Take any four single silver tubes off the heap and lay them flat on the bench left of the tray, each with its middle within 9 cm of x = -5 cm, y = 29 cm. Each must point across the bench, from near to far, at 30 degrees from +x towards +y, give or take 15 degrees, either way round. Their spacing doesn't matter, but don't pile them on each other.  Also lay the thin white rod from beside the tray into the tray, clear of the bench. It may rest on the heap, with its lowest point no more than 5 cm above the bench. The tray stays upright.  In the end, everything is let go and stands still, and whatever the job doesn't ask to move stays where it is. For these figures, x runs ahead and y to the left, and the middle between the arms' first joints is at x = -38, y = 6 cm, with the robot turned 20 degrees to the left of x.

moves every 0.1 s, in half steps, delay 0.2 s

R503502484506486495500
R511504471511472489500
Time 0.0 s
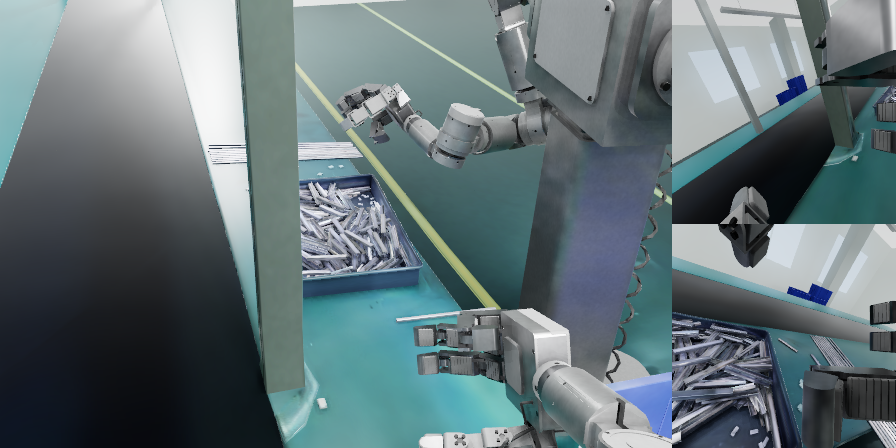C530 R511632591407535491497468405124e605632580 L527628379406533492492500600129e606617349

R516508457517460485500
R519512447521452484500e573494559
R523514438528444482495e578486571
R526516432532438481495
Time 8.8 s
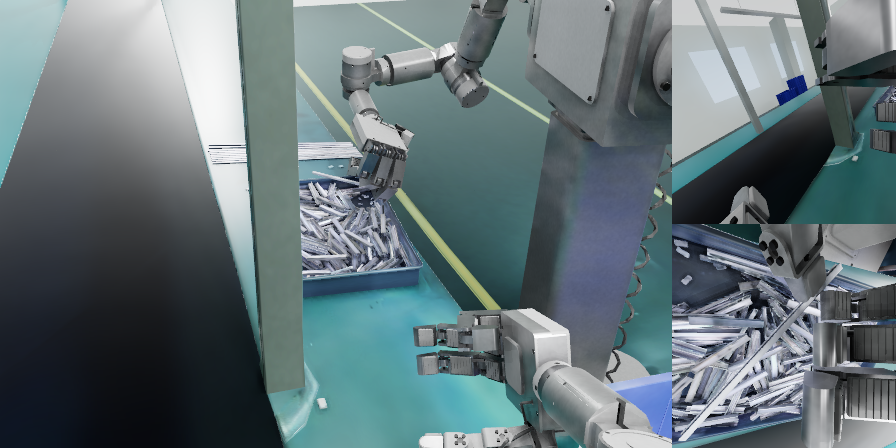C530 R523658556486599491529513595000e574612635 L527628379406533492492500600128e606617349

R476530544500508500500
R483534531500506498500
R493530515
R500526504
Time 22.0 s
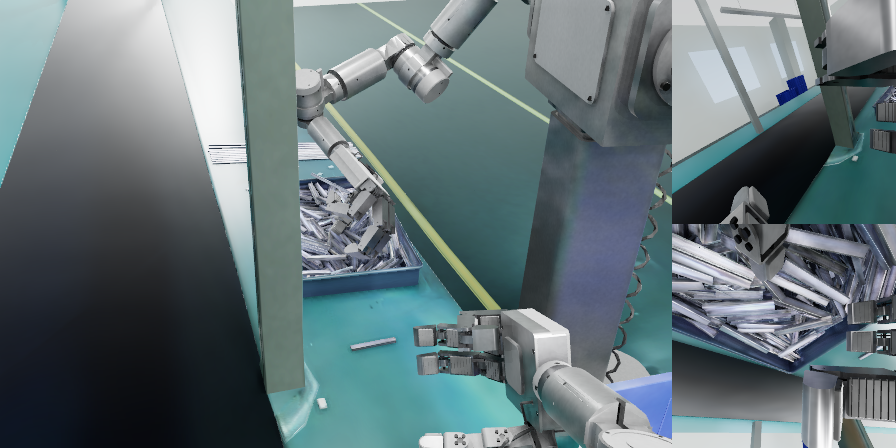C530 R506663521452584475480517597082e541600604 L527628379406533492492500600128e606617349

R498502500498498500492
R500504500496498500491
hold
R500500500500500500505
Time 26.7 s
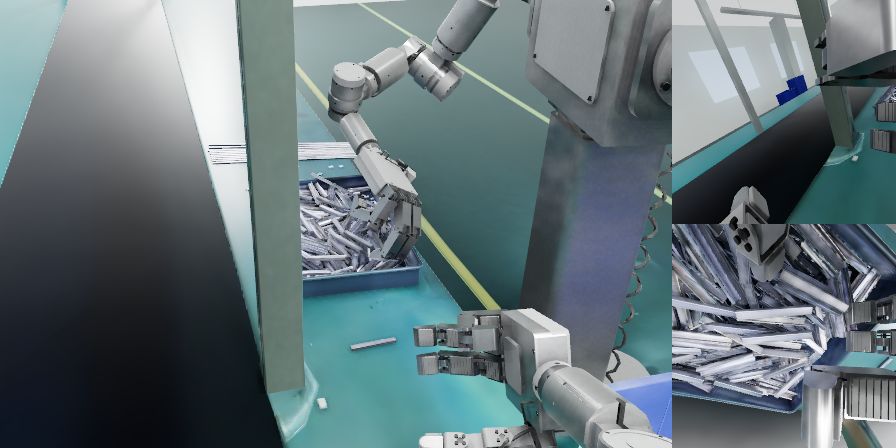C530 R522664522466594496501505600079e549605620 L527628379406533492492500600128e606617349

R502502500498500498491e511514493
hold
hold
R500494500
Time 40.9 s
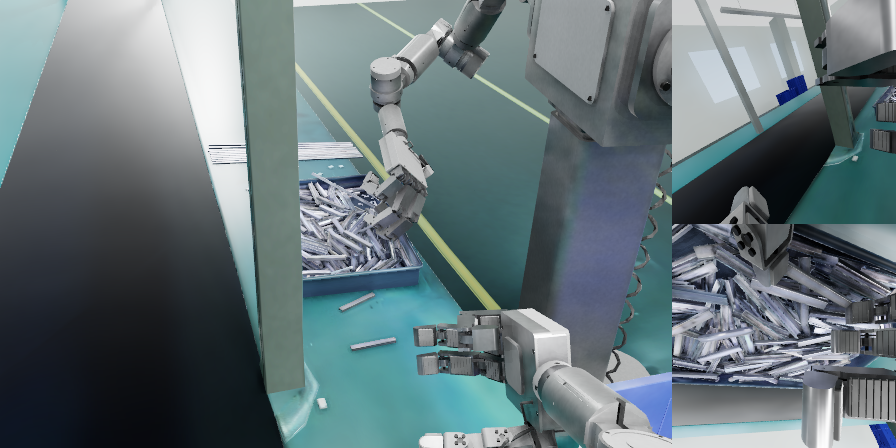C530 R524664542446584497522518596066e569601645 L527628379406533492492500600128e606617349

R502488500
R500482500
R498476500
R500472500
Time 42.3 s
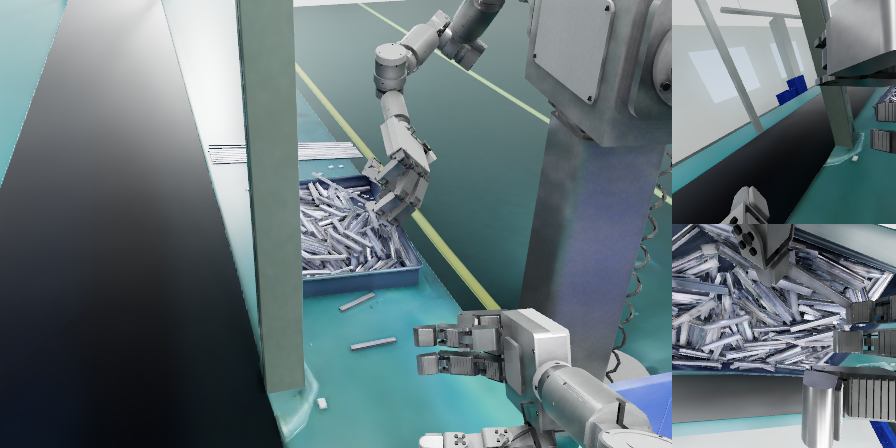C530 R525654539449586496525520595066e568598647 L527628379406533492492500600128e606617349

R512496383463540459500
R508504366464546453500
R500512361474550452500
R494516361484552454500
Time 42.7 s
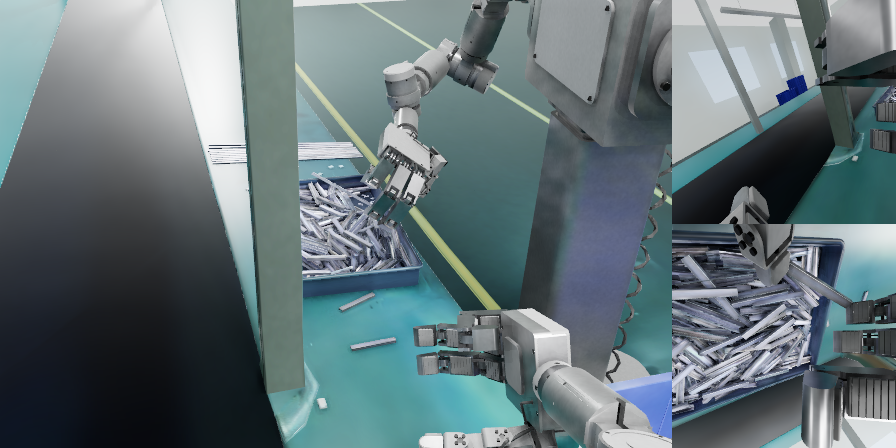C530 R527651518469594484555532577066e574613635 L527628379406533492492500600128e606617349

R483524370499554464500
R472530377511556467500
R471532395518552477500
R468532411525548488500
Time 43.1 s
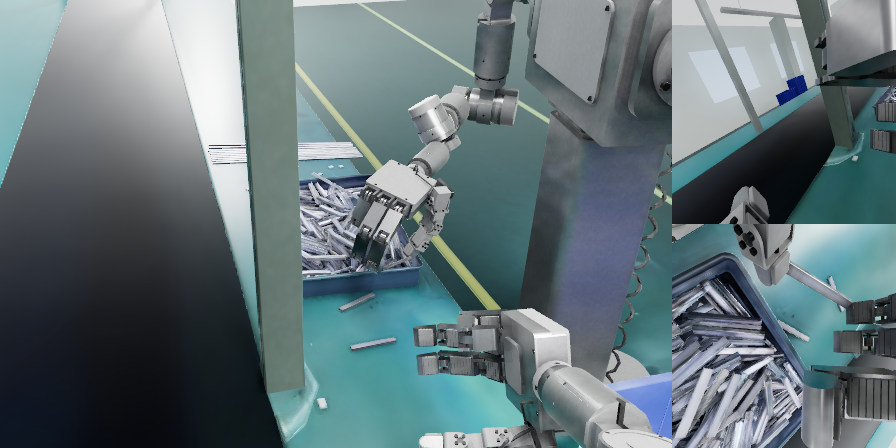C530 R525657489493599485588513545066e580628604 L527628379406533492492500600128e606617349

R470536433526542496500
R472534447526536502500
R477538466520524504500e536458389
R484540479512514505500e516464429
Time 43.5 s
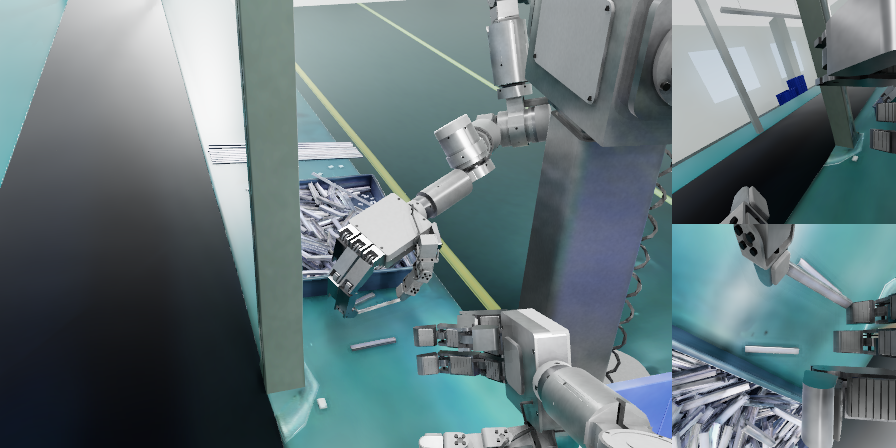C530 R518665472498600505599502514066e588628567 L527628379406533492492500600128e606617349

R493532489506508505500
R496522498
R498514500502500500523
R498502500502500500523
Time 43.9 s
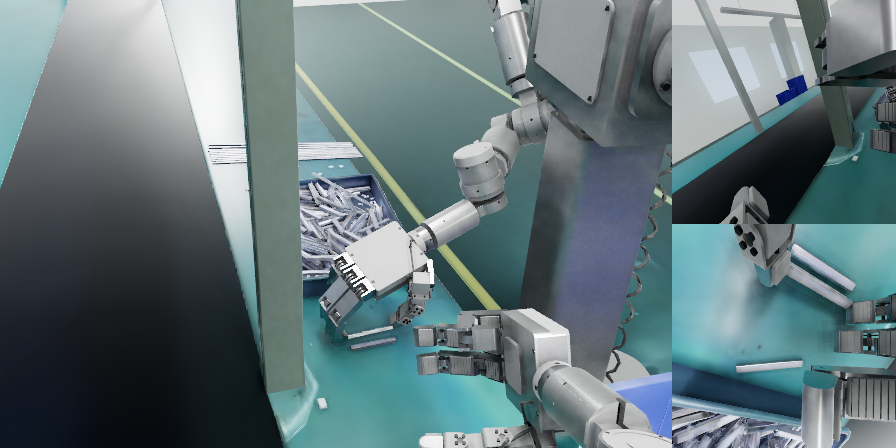C530 R516674468497599513600503504066e592621553 L527628379406533492492500600128e606617349

R500500500500500500508
hold
hold
hold
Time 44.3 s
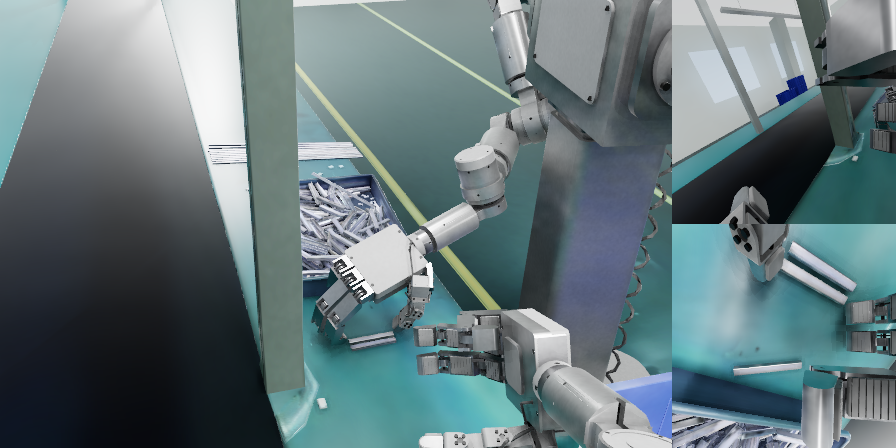C530 R515674468496599514600503503081e592621552 L527628379406533492492500600128e606617349

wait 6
R496470504502500502500
R491442509504500504500
R469440531511496513507
R447444552520492522507
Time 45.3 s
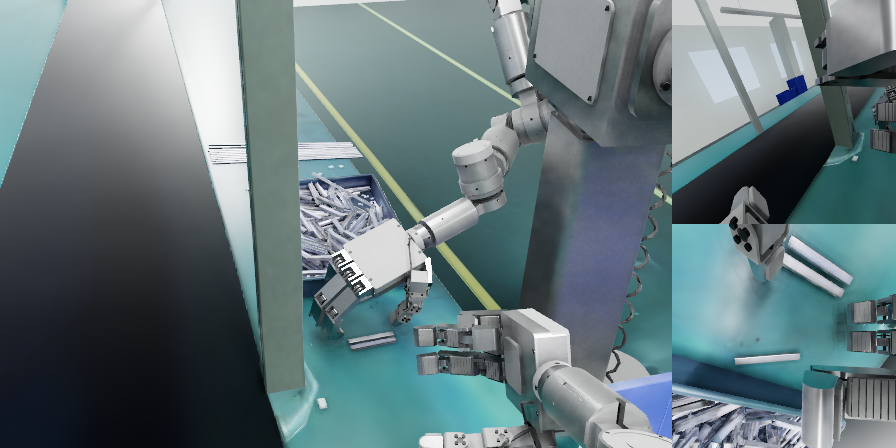C530 R514670469494599516600505504082e592622553 L527628379406533492492500600128e606617349

R443466557522492524510
R443482557522492526508
R452506548518494522505
R461522537515496517500
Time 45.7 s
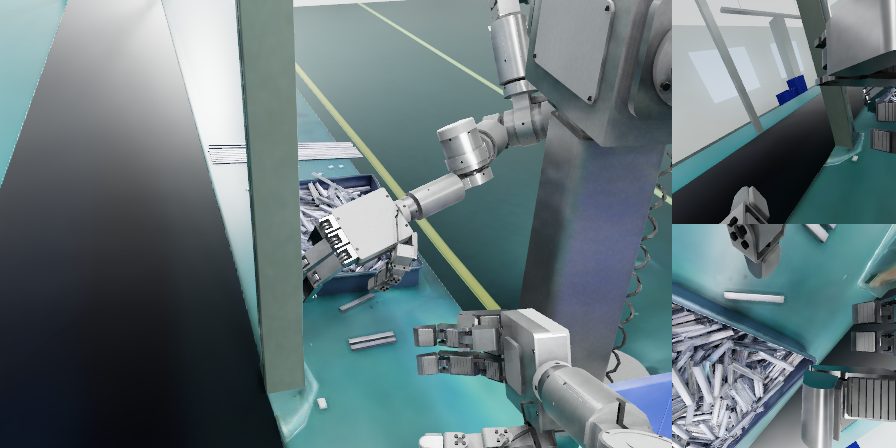C530 R504660479478593529597520511093e589624559 L527628379406533492492500600128e606617349

R478528522509498511500e508504505
R493530507e517500493
R500518500
hold
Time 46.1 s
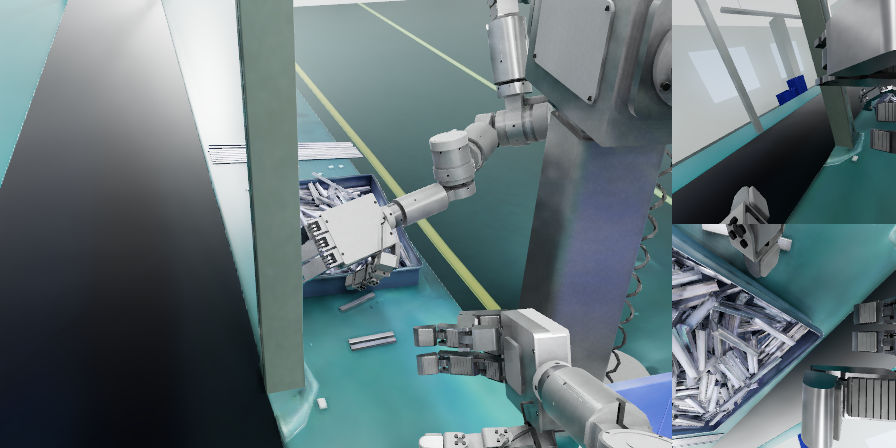C530 R496665486467587536594529515095e586626564 L527628379406533492492500600128e606617349

hold
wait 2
R500502500
hold
R500504500
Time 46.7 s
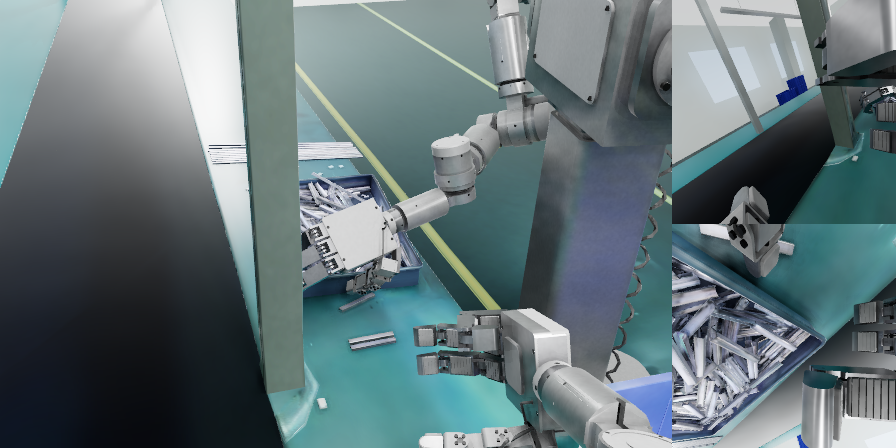C530 R497666486467587536594529516095e587626563 L527628379406533492492500600128e606617349

R500506500
R500506500
R502504500500498500500
R502504500
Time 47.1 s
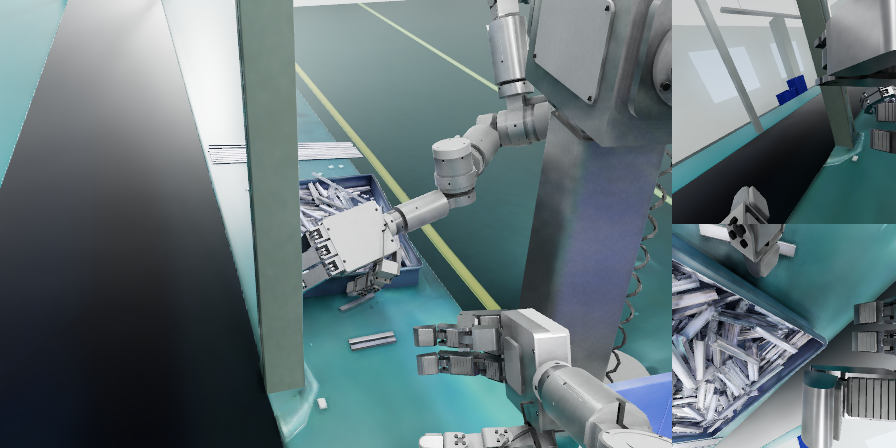C530 R497667486467587536594529516095e587626563 L527628379406533492492500600128e606617349

R500506498e509498493
R500504498e511498493
R500504500
R500506500
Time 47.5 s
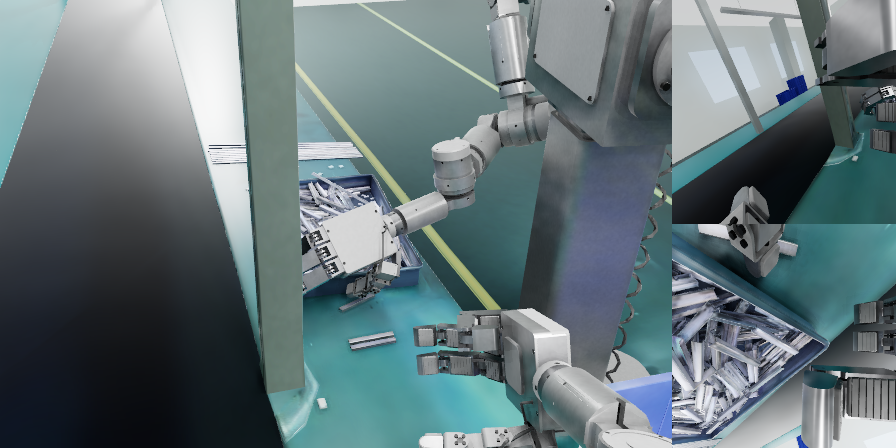C530 R497668486467587536594529516095e588626563 L527628379406533492492500600128e606617349

R500506500
R500504500
R500504500
R500506500
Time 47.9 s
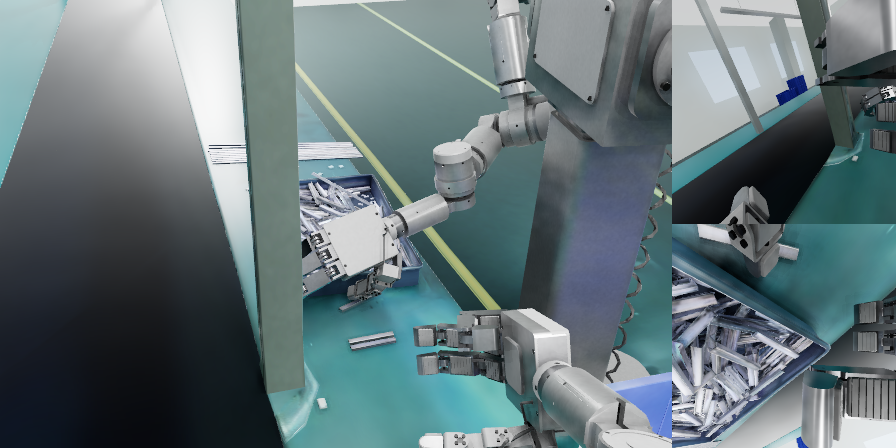C530 R497669486467587536594529516095e588626563 L527628379406533492492500600128e606617349

R500506500
R500504500
R500500500
hold
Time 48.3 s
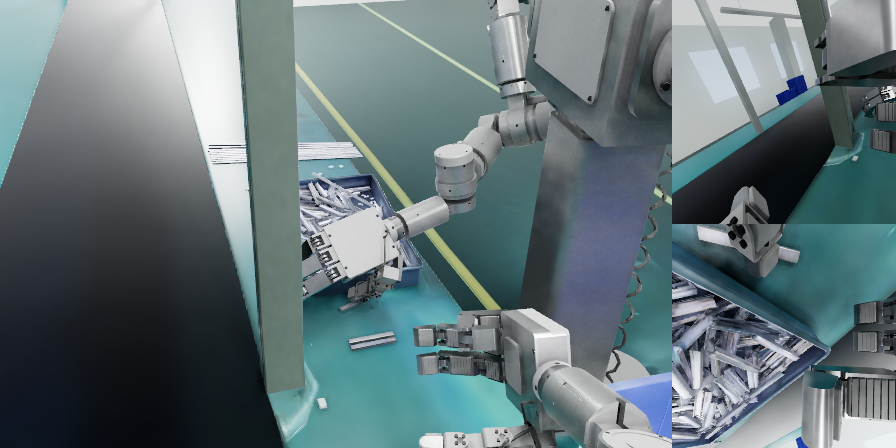C530 R497670485467587536594529517095e588626562 L527628379406533492492500600128e606617349

hold
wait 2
R500504502
R500508502
R499506494
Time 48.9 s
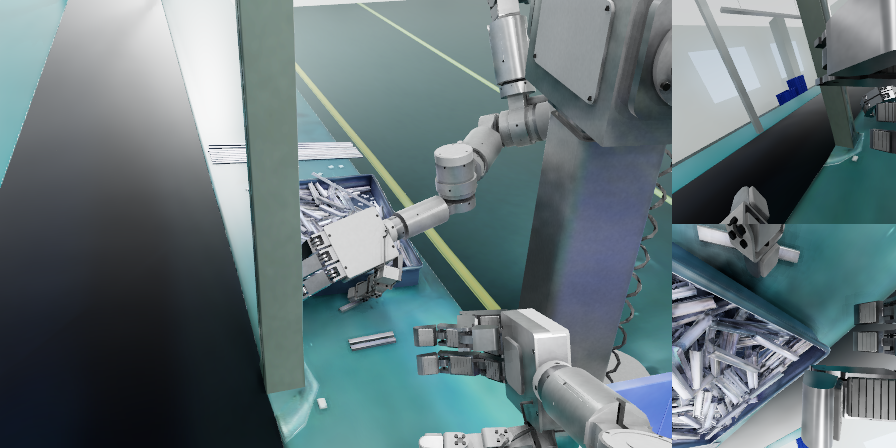C530 R497670485467587536594529516095e588625562 L527628379406533492492500600128e606617349

R501504488
R504500480
R504500474
R505500470
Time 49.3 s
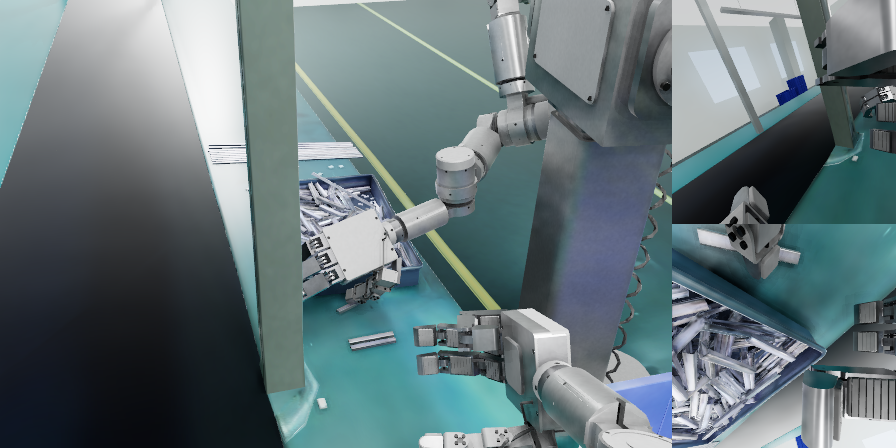C530 R497670484466587536594530516094e587624560 L527628379406533492492500600128e606617349

R503500470
R503500470
R505498470
R504498476
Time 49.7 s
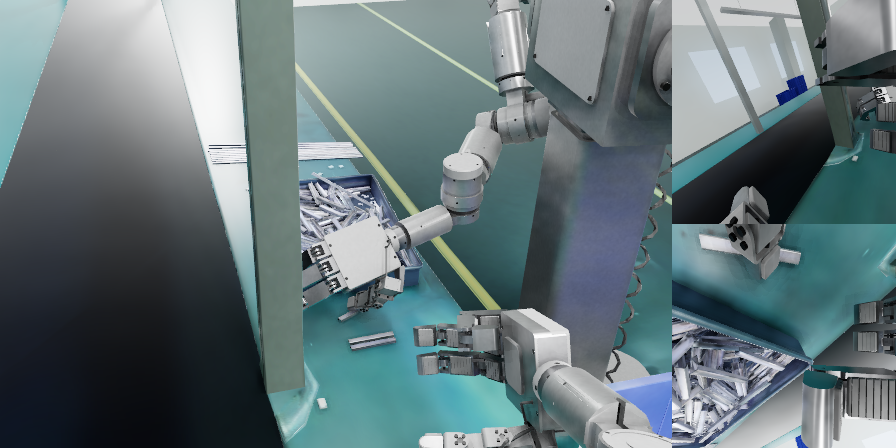C530 R497670478466587536594530516093e585621555 L527628379406533492492500600128e606617349

R502500480
R509478491496496498500
R518456502492494497500
R545480510485484487500
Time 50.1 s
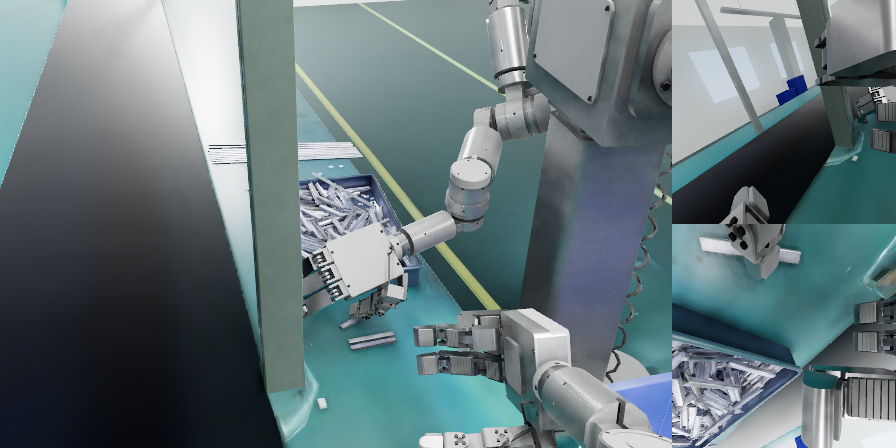C530 R498669473466587536594530517094e583619552 L527628379406533492492500600128e606617349

R565502516480472476500
R553508519482472472500e475536598
R534510521490476471500
R516508519498484474500
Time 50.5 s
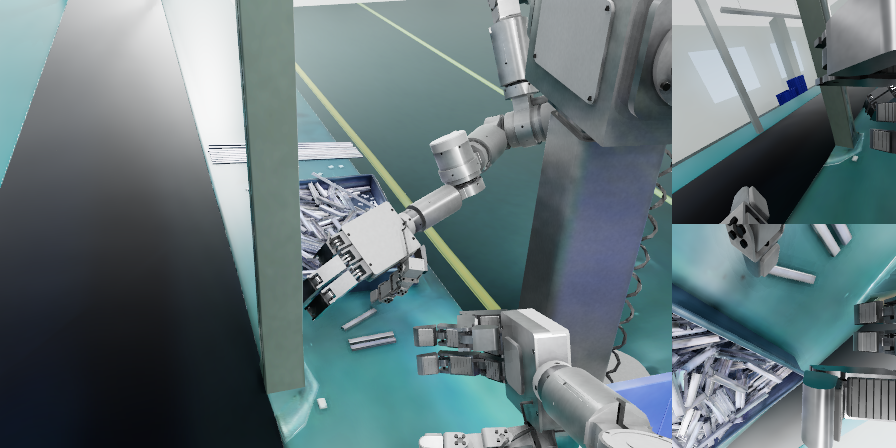C530 R508666476473594522594521528096e589626565 L527628379406533492492500600128e606617349

R505508516504488478500
R501512510503492486500
R497518506501496494500e496498504
R500512502e510504497
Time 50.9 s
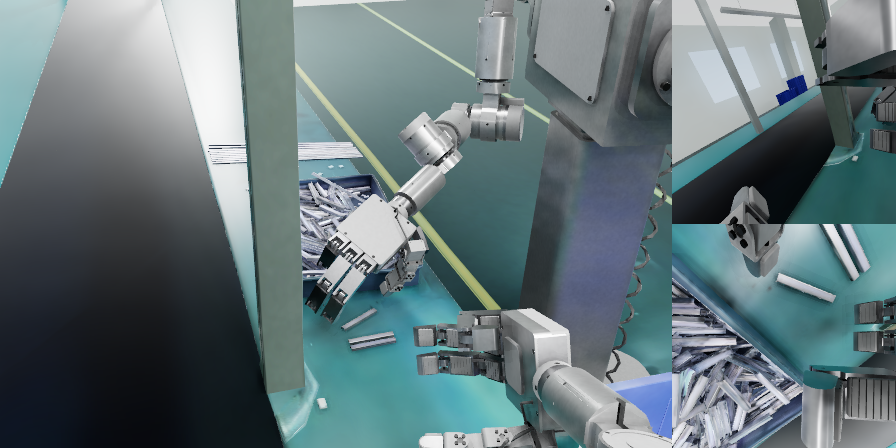C530 R511667479487598518592505538096e574627578 L527628379406533492492500600128e606617349

hold
hold
hold
hold
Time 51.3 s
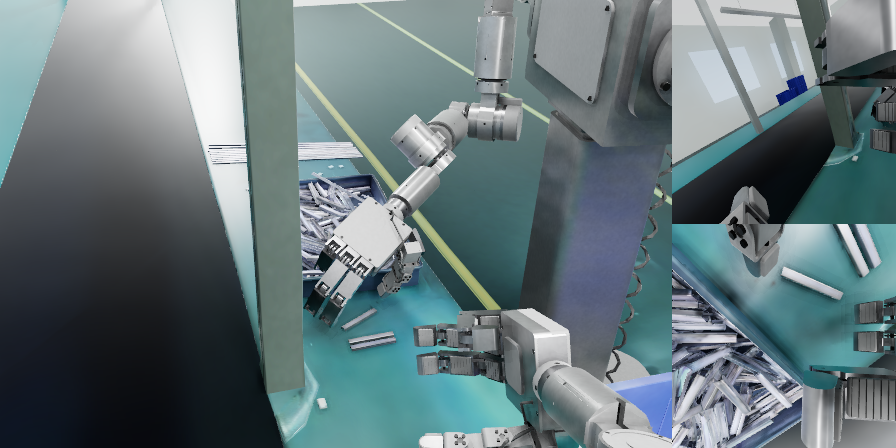C530 R510669480489598519592503539096e573626579 L527628379406533492492500600128e606617349

R498506496502492498488
R499512490502486498488
R499516492500490500500
R498516496
R500516500
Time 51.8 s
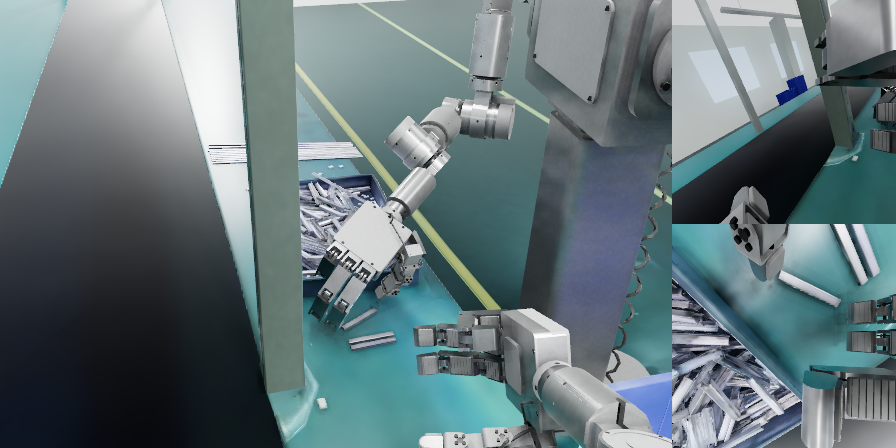C530 R511671478489598518589502545082e570625580 L527628379406533492492500600128e606617349

R500516500
R500512500
R500508500
R500504500
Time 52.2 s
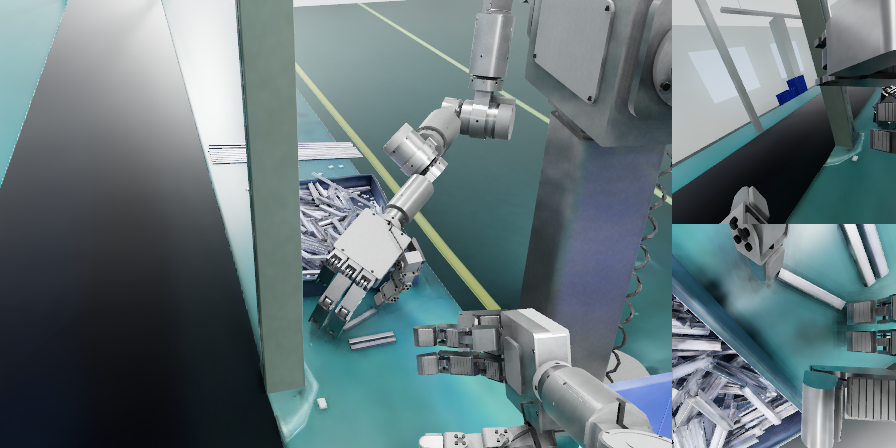C530 R510674478488598518589503546082e570625580 L527628379406533492492500600128e606617349

hold
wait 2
R502500504496498504500
R503498508493498507500
R501504506
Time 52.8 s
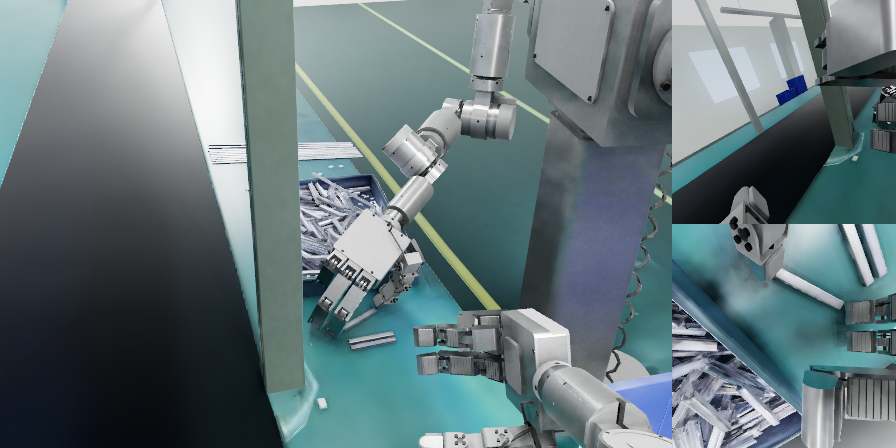C530 R510674478487598517588504547082e571625579 L527628379406533492492500600128e606617349

R500508502
R500504500
hold
hold
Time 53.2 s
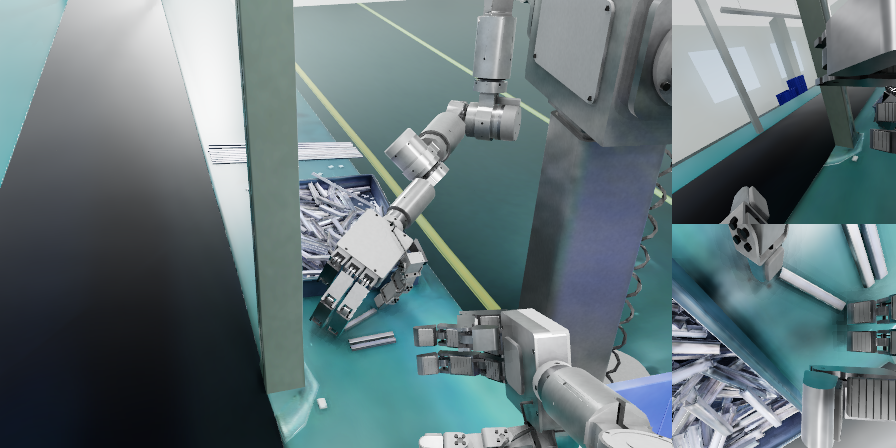C530 R511674478485598514588507547082e573627581 L527628379406533492492500600128e606617349

hold
R499498506
R497496510500498498500
R497500508
R500506504
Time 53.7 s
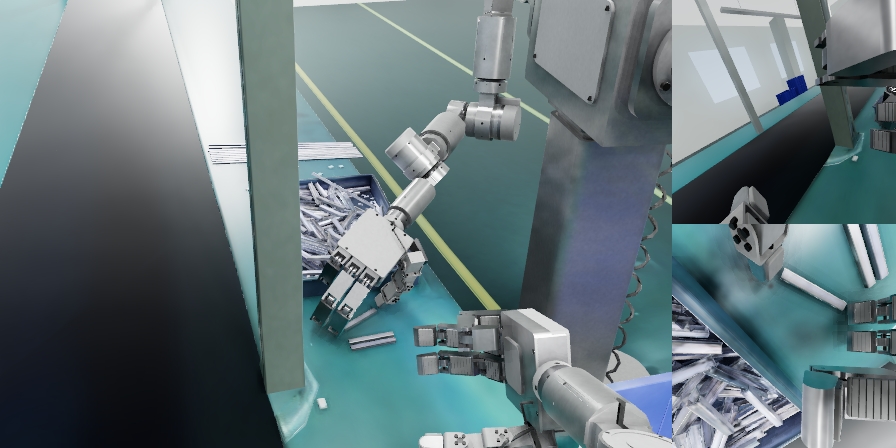C530 R511674479485598514588507547083e573627581 L527628379406533492492500600128e606617349

hold
hold
hold
hold
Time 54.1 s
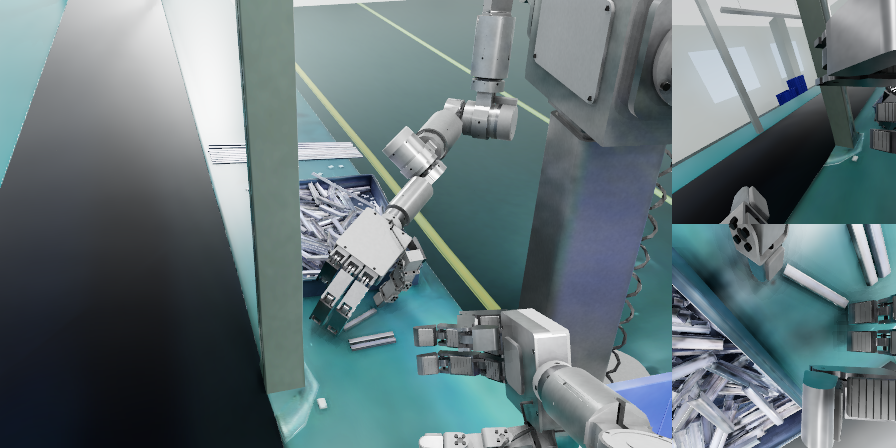C530 R511674479485598514588507548083e572626582 L527628379406533492492500600128e606617349

R500502500500500502491
R500502500500498504491
R500504502500498502493
R500504502498500502491
hold
R500502500500500502505
